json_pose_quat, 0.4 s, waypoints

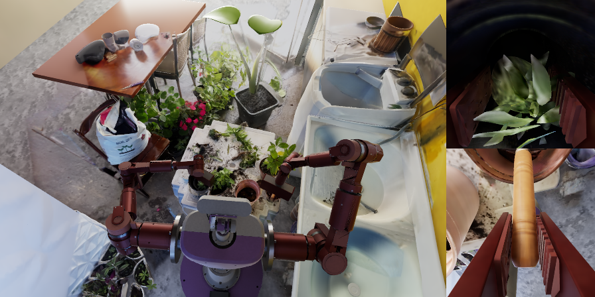R 314 -253 152, -8 3 -100, -42 -91 1, 15. L 414 153 54, 0 0 -100, -49 -87 0, 40. Camera -193 -12 1383, 55 4 -84, 8 -100 1
{"right": {"position": [0.314, -0.253, 0.152], "rotation": [0.006, -0.976, 0.213, 0.044], "gripper": 0.015}, "left": {"position": [0.414, 0.153, 0.054], "rotation": [0.002, 0.968, -0.252, -0.001], "gripper": 0.040}}

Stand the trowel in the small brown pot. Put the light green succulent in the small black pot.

{"right": {"position": [0.314, -0.253, 0.146], "rotation": [0.005, -0.976, 0.212, 0.042], "gripper": 0.000}, "left": {"position": [0.413, 0.152, 0.048], "rotation": [-0.001, 0.967, -0.255, -0.003], "gripper": 0.036}}
